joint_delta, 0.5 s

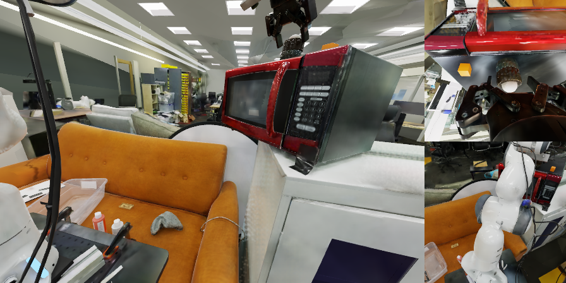R joints -58 16 9 -65 -3 114 1, 472 -585 965, 35 -44 -83, 78 62 0, 86. Camera -120 -463 817, 92 18 -34, 22 -97 7

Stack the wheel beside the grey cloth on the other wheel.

R488382498407519488490501
